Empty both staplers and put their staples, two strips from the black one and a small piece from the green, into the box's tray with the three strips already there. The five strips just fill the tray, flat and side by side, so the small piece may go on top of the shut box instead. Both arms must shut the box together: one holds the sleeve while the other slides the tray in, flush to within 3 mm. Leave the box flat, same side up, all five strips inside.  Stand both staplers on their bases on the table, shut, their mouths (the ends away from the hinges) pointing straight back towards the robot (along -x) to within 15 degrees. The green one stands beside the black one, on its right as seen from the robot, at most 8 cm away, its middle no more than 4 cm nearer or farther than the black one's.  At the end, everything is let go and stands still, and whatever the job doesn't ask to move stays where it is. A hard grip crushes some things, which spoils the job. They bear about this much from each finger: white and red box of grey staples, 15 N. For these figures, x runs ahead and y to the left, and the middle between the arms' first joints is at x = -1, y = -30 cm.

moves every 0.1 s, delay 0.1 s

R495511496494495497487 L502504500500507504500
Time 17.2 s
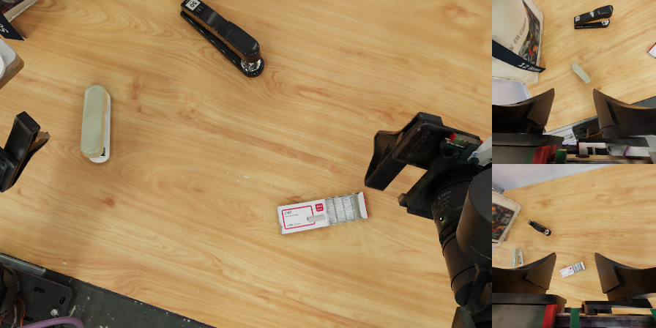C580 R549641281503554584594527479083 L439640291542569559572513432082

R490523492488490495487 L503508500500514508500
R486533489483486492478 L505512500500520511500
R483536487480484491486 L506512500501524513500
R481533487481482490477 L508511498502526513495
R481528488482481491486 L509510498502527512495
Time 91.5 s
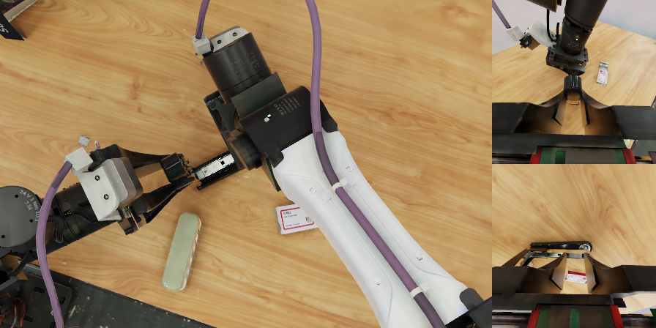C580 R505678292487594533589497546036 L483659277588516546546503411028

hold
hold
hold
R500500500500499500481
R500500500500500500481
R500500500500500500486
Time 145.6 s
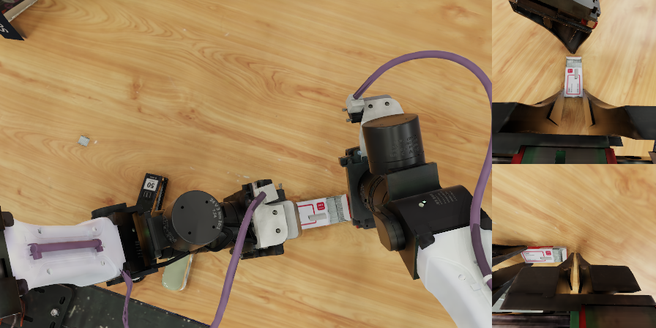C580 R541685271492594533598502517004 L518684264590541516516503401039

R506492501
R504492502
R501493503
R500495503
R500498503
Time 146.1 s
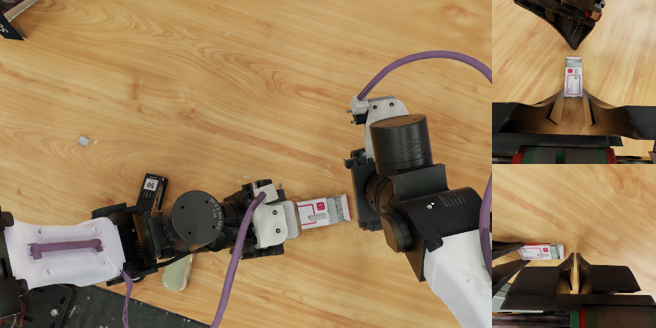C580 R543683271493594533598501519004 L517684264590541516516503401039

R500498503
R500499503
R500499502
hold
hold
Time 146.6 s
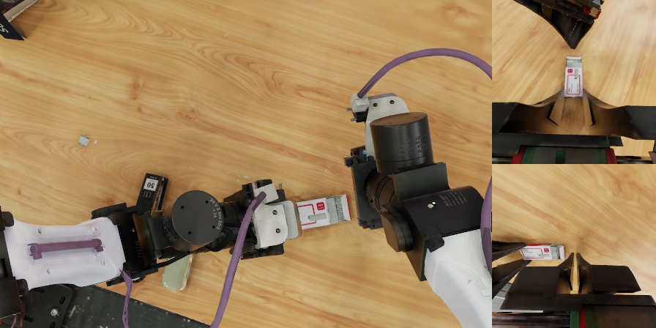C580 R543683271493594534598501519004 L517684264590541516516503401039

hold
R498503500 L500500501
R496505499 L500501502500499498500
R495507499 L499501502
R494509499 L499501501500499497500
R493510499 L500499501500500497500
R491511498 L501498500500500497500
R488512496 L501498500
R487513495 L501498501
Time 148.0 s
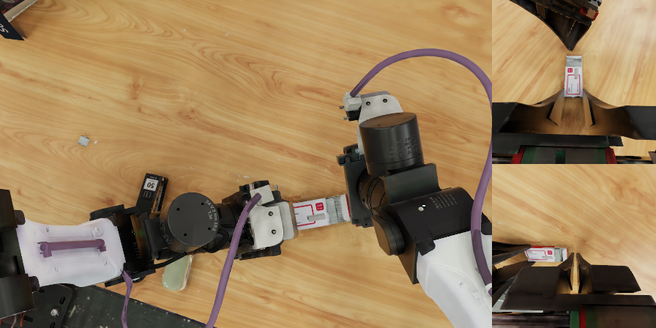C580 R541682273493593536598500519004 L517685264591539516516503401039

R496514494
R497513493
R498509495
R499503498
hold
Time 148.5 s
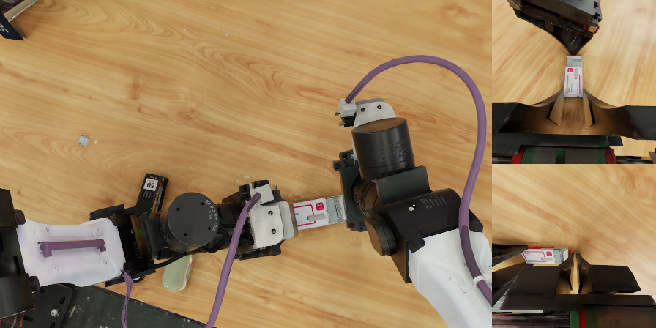C580 R540686271494594533598500518004 L517685264591539516516502401039

hold
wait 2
R497500499
R494500498
R495500499
R494500499
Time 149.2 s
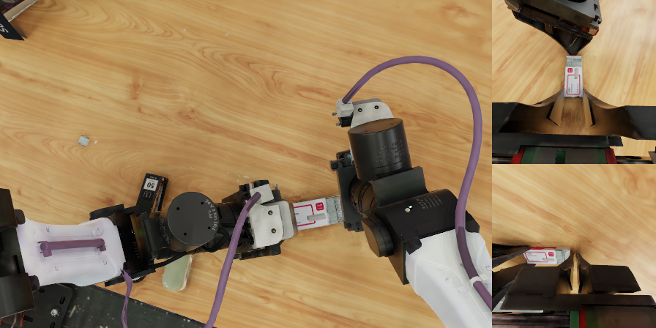C580 R539686271493594534598501518004 L517685264591539516516502401039

R494500499
R495500499
R492500499
R490500498
R490500498
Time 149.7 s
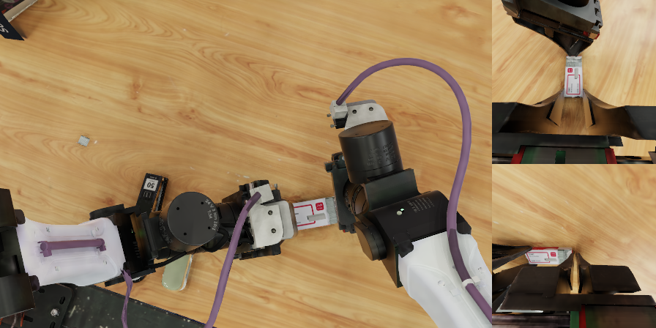C580 R538686271495594535598498518004 L517685264591539516516502401039

R489500498
R489500498
R490500499499500502516
R490499499499500502516
R492499499499500502528
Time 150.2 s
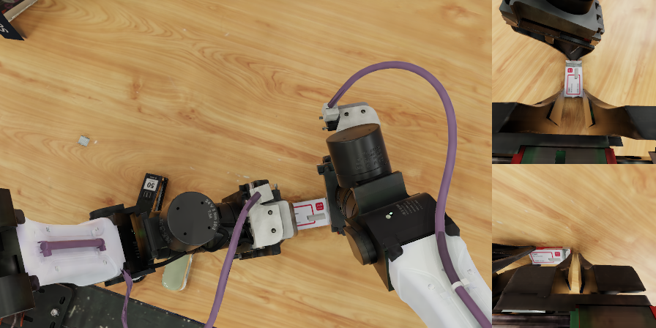C580 R536686270496594535598498518013 L517685264591539516516502401039

R493497500499500503517
R494497501499500503512
R494497501499500503500
R493497500499500503500
R493497500499499503500
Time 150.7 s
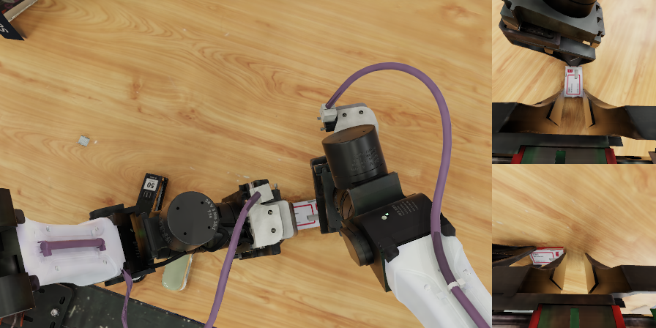C580 R535686270497594535599497517035 L517685264591539516516502401039

R494497501
R494497501
R494498501
R495498501
R495498500
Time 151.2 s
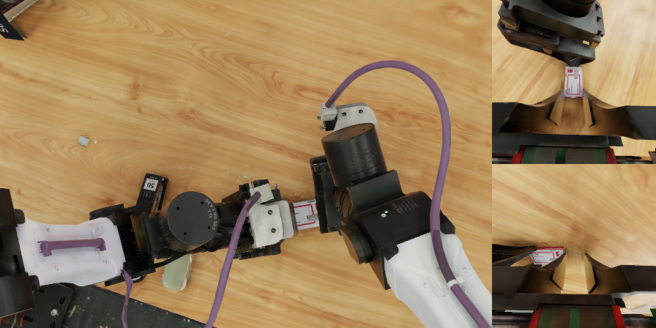C580 R535686270497594534599497517035 L517685264591539516516502401039

R495498501
R495498501
R495499501
R495499501
R496499501
R504498502
R512498504
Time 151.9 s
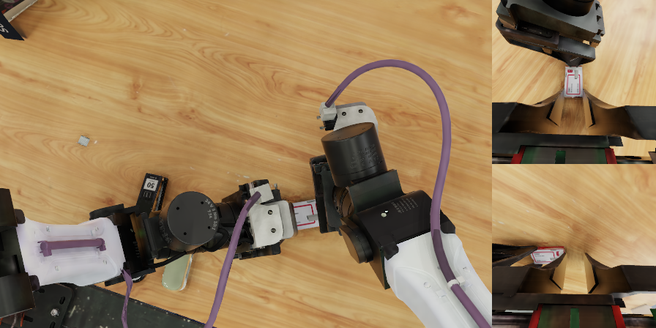C580 R535686270496594534599498517035 L517685264591539516516502401039

R518497504
R525496505
R538492503503500497509
R551488502503501494509
R558486499504501492507
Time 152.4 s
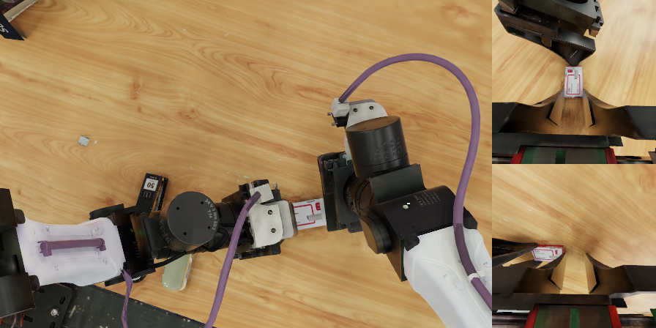C580 R537685270487594532598508518041 L517685264591539516516502401039

R563487492502500491511 L501499500500500499514
R563491485500499490510 L501499500500500499513
R563494480497499489507 L501500500500500500511
R564496478496499489510 L500490499
R563495477496499490510 L500480498
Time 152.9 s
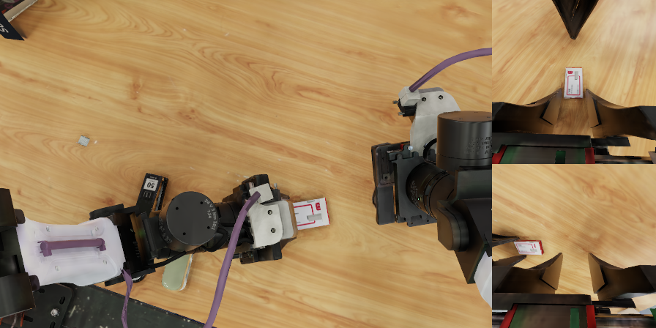C580 R554678272487592538598508516055 L517684264591538516516502401051

R561494477496498490507 L500471497
R561491478496498490510 L500462498
R559489480496497491510 L499463500
R558487482497498491507 L496471501500500503500
R558486483497498491510 L485483503500503508500
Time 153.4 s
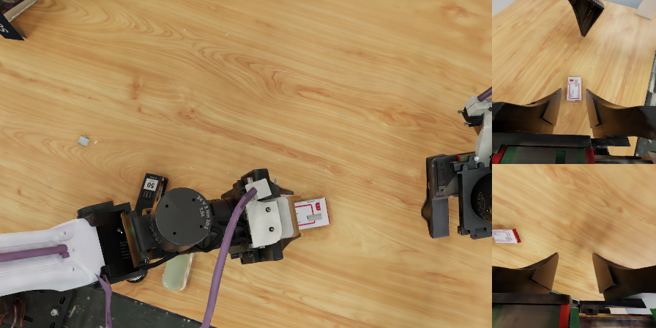C580 R572675269488592537599507516072 L518672264592535516516503401051

R557488481496498491510 L476491505500506512500
R555489480496497492507 L469495508500507515500
R541495481495497492500 L462499508501511517495
R526502481493497493500 L458503506500514519495
R514507482492498494500 L455508504500515520500
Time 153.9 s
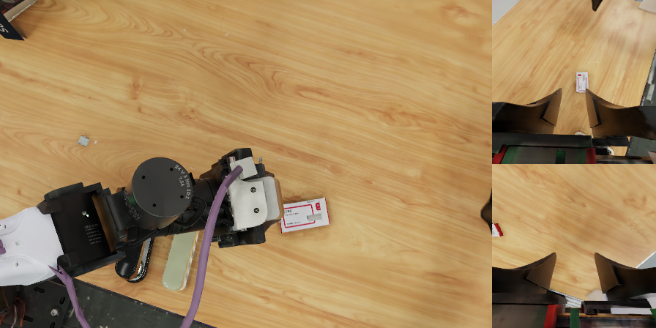C580 R588668267491591540599503515082 L510666270589543515514506401049

R511508484492499495500 L452510502499516521500
R512507485493500494500 L451509499499518521500
R513506486494500494500 L452508498499518520500
R513505487494501494500 L451506498498518519494
R511505489495501494500 L450506496498519519494
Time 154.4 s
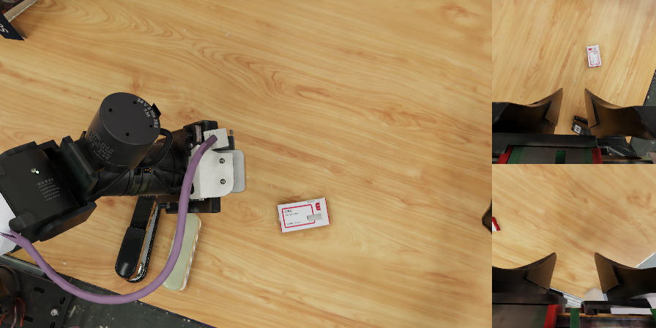C580 R588669265489592538598504519082 L494667278579560508502512401046

R510504491496502495500 L450505495497519518495
R507503494497502496500 L450504495497519518500
R504503496498502498500 L449504494496519518500
R502503498 L451505492496518518500
R500502499 L449507492494518519494
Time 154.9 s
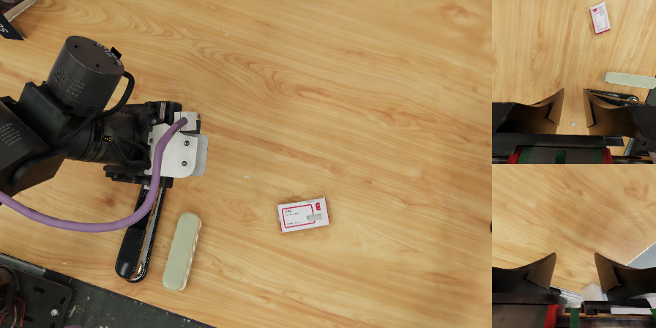C580 R591669263495594534598499518082 L478667285566575502486515402041

R499502499 L449507491494518519494
R498502499 L450505492494517518495
R498501500 L448504493494517518500
R498501500 L447503494494517519500
R498501500 L448503495494516519500
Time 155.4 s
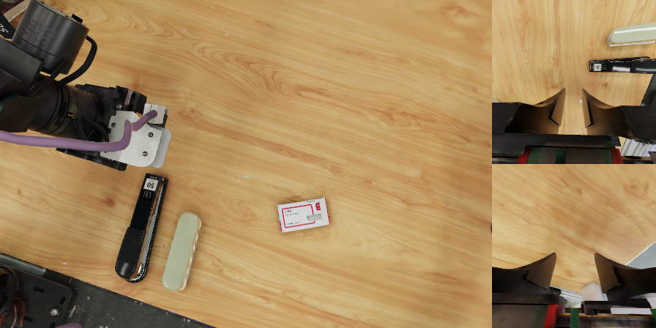C580 R591670263495594534598499518082 L462668290551586495469513406035

R498501500 L453507492494515518495
L459510489494514516495
L465512487493512514500
L475508487493509510500
L483510485493506507500
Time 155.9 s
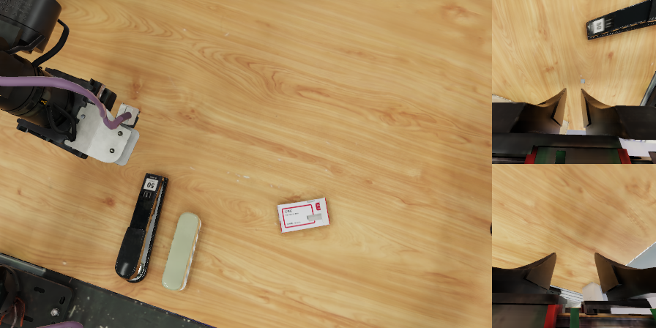C580 R591670263495594533598499518082 L448671295535593492456509411031

L489511484493504504500
L492513483492502503500
L492516481491502503500
L492517481491501503500
L493516482492501503500
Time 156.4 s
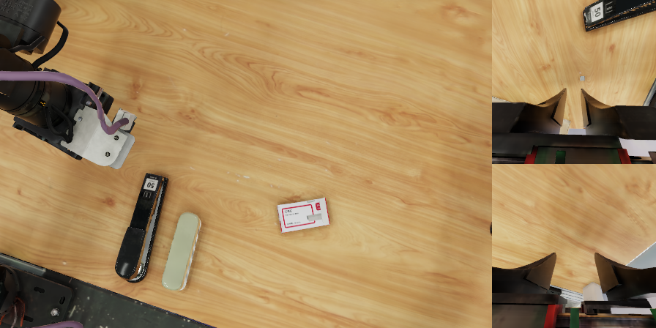C580 R591670263495594533599499517082 L446673295532594491453508412031

L493515482492501502500
L493514483492500502500
L493512483492500502500
L494509482492500502500
L494507482491501502500
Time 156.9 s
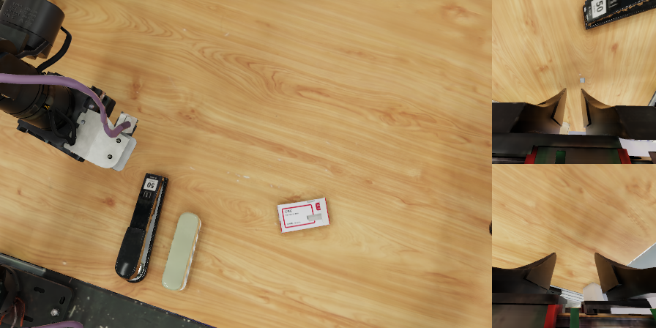C580 R591670263494594533599500517082 L446676295532595492452508412031

L494506481491501502500
L493506480491501503500
L494505481491500502500
L494505482492500502500
L495504484493500502500
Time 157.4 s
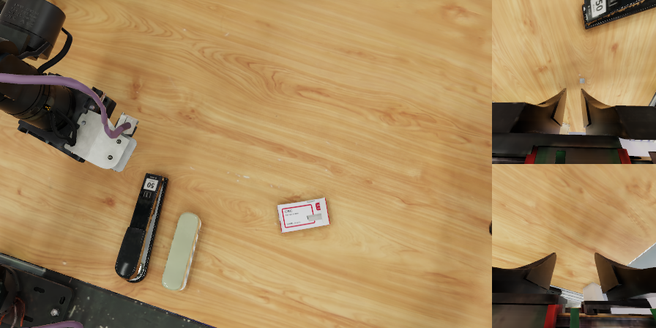C580 R591670263494594534598500517082 L446677295531595490452507412031

L496502487494500501500
L498500492496500501500
L500500496
hold
L502499501
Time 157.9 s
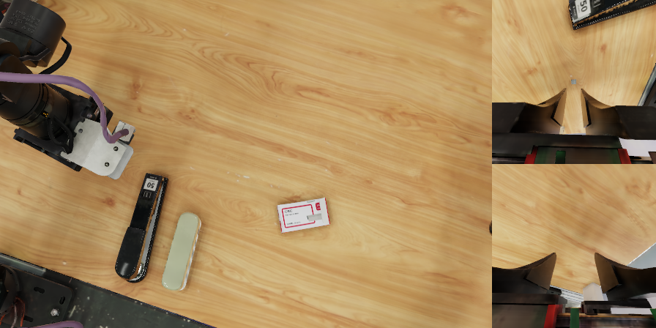C580 R591670263494594534598500517082 L444678291529594484452500412031

L502499501
L502499502
L502499502
L502499502
L502499502
L502499501
L502499502
L502499502
L501499502
L501499502
L501499502
L501499502
L502505501501498499500
L503511501501495499500
L503511500501495499500
L501514498500496500500
L500514498
L500513498
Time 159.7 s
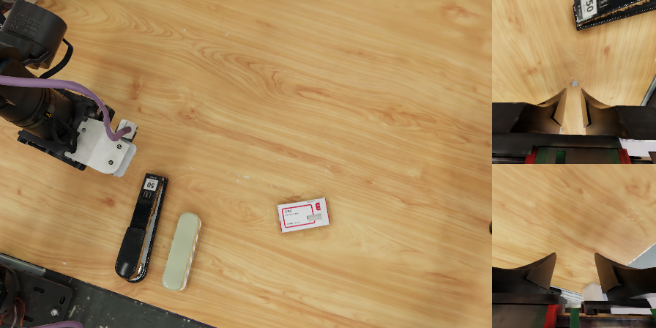C580 R591670263494594534598500517082 L445680291530594486455501411031

L500513497
L500513497
L499512496
L499513496
L499514496
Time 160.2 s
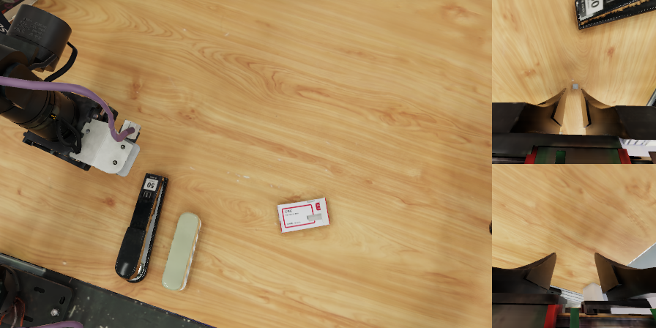C580 R591670263494594534598500517082 L445683292530594487456502410031

L499513496
L499511496
L499507497
L499506496
L499505495
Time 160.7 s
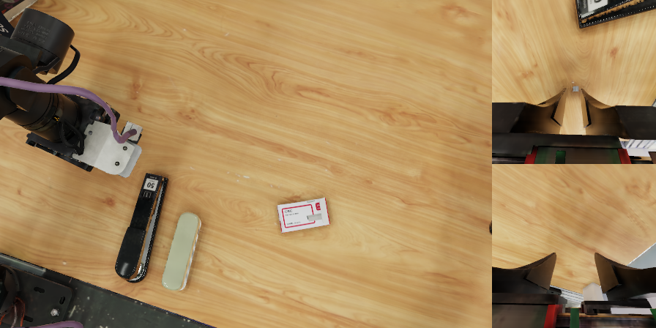C580 R591670263494594534598500517082 L445685292531594487456502410031

L499505495
L499504495
L499503498
L499502499
hold
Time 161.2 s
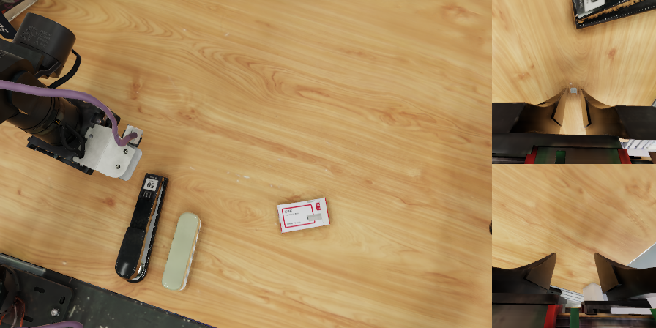C580 R591670263494594534598500517082 L445687291530594486456501410031

hold
hold
L500500500500500500469
L500500500500500500469
L500500500500500500481
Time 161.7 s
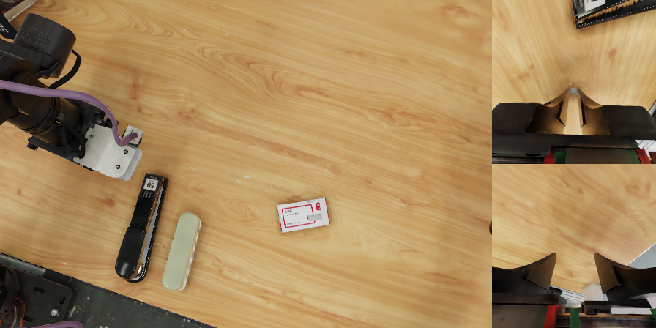C580 R591670263494594534598500517082 L445687291530594486456501410015

L500500500500500500490
L500500500500500500490
L500500500500500500490
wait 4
L500485500
L500470500
L501457500
L504446502
L517454496501498500490
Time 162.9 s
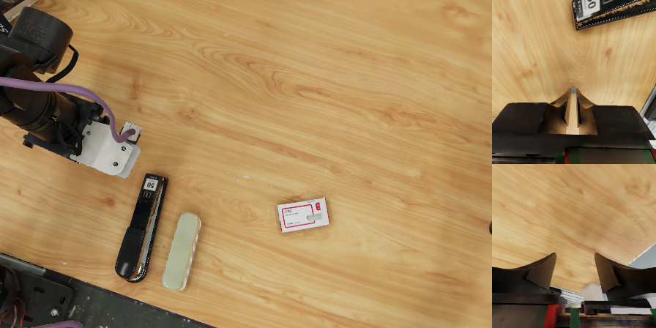C580 R591670263494594534598500517082 L445681291530594486456501410010

L528466487499496500490
L528479484498496501490
L531485486499493501490
L534486491501491500490
L540486494502491499490
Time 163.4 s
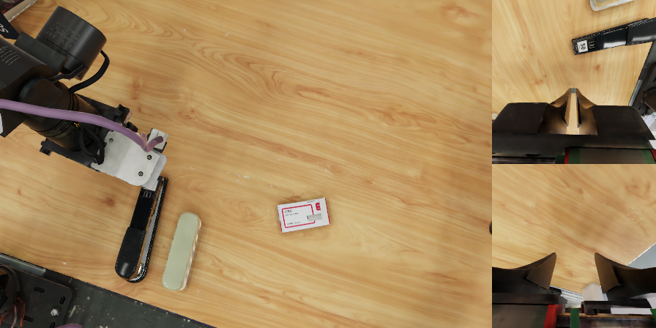C580 R591670263494594534598500517082 L455674285529594484456498410010

L545487495504491499490
L547489499505490499490
L547491500505489499490
L548492501505488499490
L549491502505488498490
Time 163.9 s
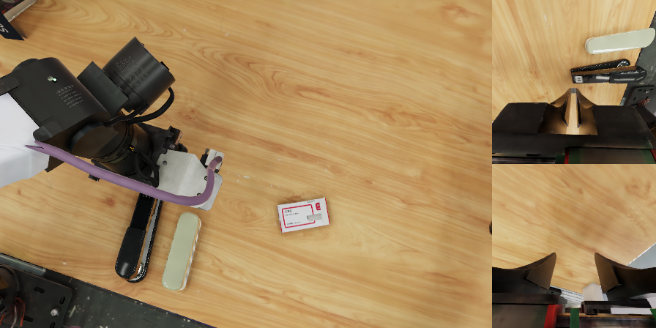C580 R591670263494594534598500517082 L470673278529594483461495408010

L549490503506489498490
L551490503506489498490
L551490502506489498490
L551490502506489497490
L551490501506489497490
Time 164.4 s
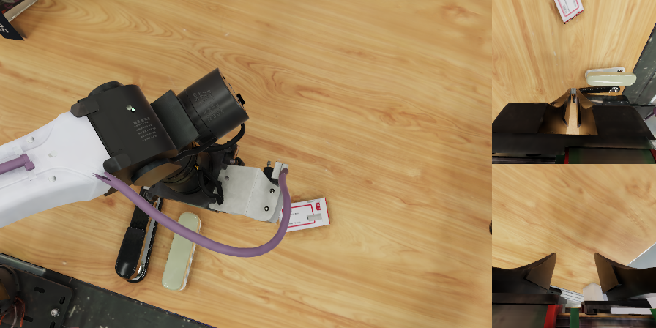C580 R591670263494594534598500517082 L487673272528595485468495405010

L552490500506489497490
L553489500506490496490
L554490500506490496490
L553489500506490496490
L553489500506490496490
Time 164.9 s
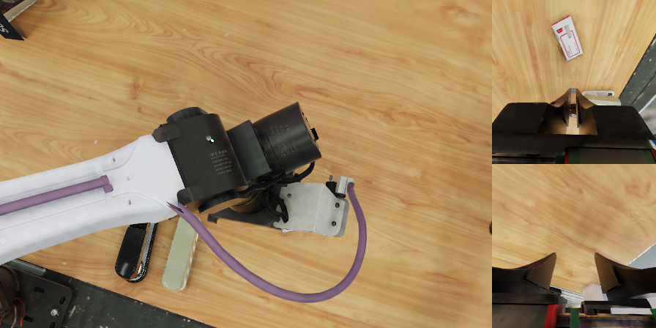C580 R591670263494594534598500517082 L503673267529595488476495403010

L549491499506491496490
L543493500505491496490
L536494502505492497490
L531494504505493497490
L523496506505495497490
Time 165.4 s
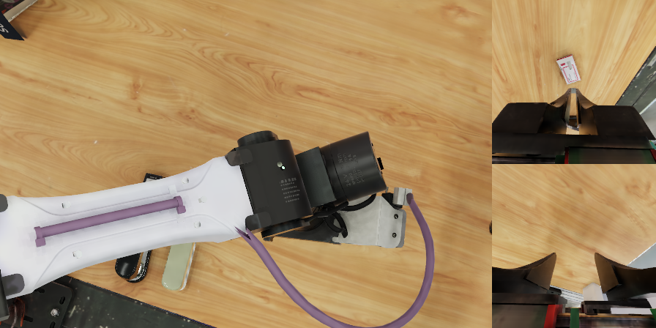C580 R591670263494594534598500517082 L518674263530595491483496402010

L515499507505496497490
L511500508505497497490
L511501509505498496490
L511503509505498496490
L511506508505498497490
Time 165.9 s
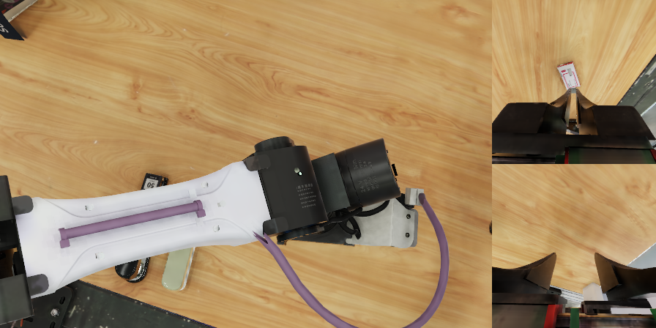C580 R591670263494594534598500517082 L521676263530595492486497401010

L509508507505499498490
L508506507505499498490
L507503507505499498490
L507499507505499497490
L507498508504499497490
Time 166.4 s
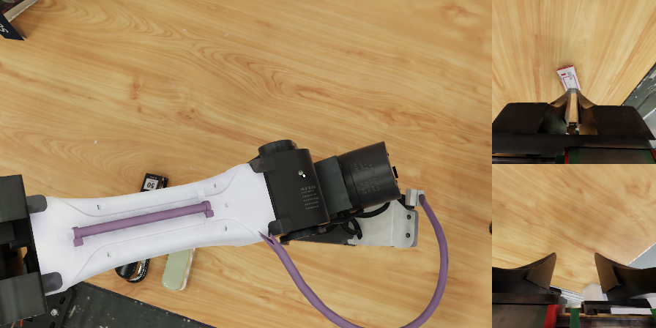C580 R591670263494594534598500517082 L522678263530595493486497401010

L507498507504499497490
L506498507504499497490
L505498507504499498490
L504498505503499498490
L502498503
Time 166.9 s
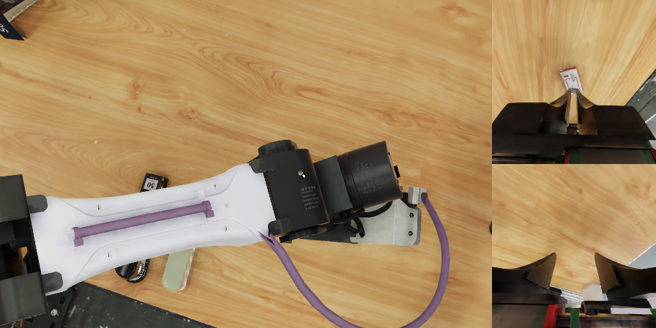C580 R591670263494594534598500517082 L523678264532595495486500401010

L501498501
hold
hold
L500498499
hold
L500498499
L500498499
hold
L500498499
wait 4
L500498500
hold
hold
L500498500
L500502501
L500505502
L501505502
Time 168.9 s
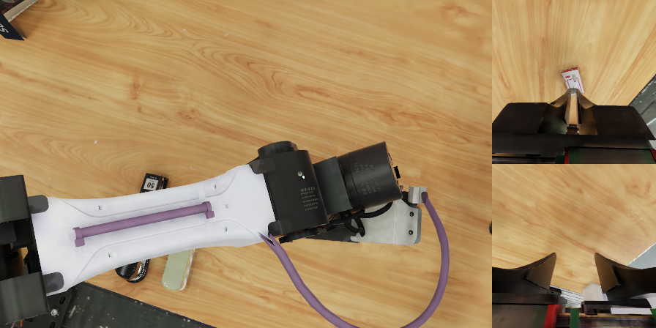C580 R591670263494594534598500517082 L523679264532595497487501401010

L502506503
L503507503
L502508503
L503510503
L503511503
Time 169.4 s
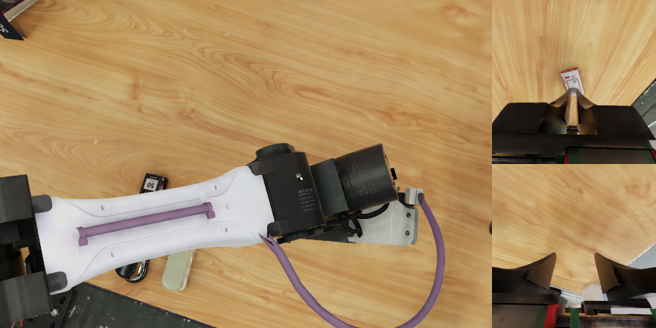C580 R591670263494594534598500517082 L523680264533594497487501401010

L503512502
L502511502
L502509502
L502509502
L501509501
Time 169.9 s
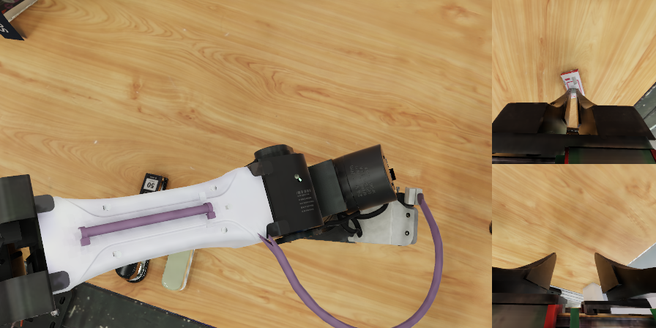C580 R591670263494594534598500517082 L524681265534594497487502401010

L501509501
L500509501
L499509501
L499508501
L499505501
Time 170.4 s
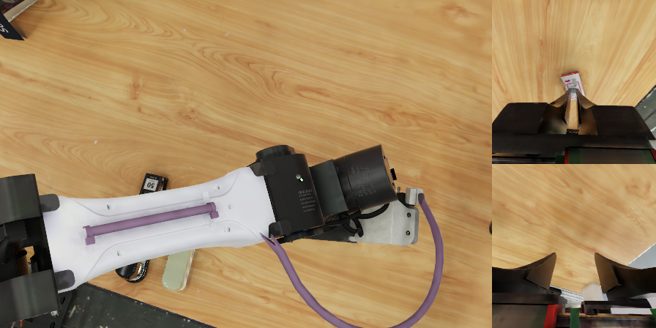C580 R591670263494594534598500517082 L524683265534594497487501401010

L499502501
hold
L500498501
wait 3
L500499500500499500518
L500498500500499500518
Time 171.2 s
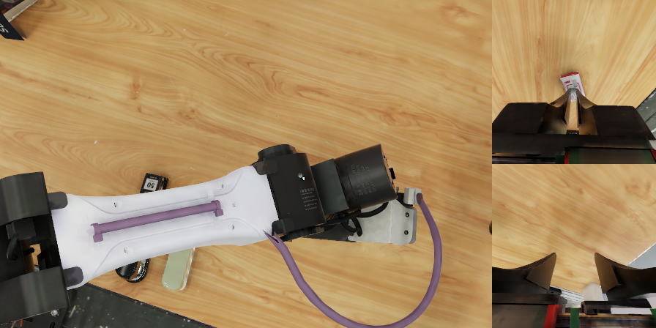C580 R591670263494594534598500517082 L524684265533594496486501401011

L500499500500499500516
hold
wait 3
L500487500
L500474500
L497463501
